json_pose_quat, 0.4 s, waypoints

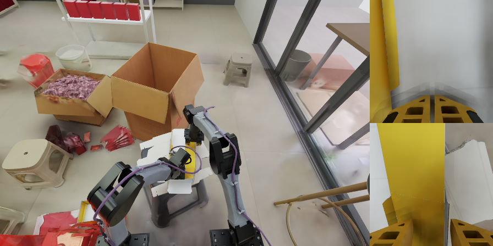R 443 -84 546, 0 1 -100, -11 -99 -1, 30. L 298 12 505, 36 -8 -93, -12 -99 4, 0. Camera -65 -1 1345, 63 -4 -77, -5 -100 2
{"right": {"position": [0.443, -0.084, 0.546], "rotation": [0.006, -0.998, 0.055, 0.003], "gripper": 0.030}, "left": {"position": [0.298, 0.012, 0.505], "rotation": [0.032, 0.980, -0.054, 0.187], "gripper": 0.000}}

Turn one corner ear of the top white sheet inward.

{"right": {"position": [0.445, -0.086, 0.521], "rotation": [0.009, -0.998, 0.049, 0.041], "gripper": 0.000}, "left": {"position": [0.285, 0.023, 0.480], "rotation": [0.008, 0.988, -0.058, 0.146]}}
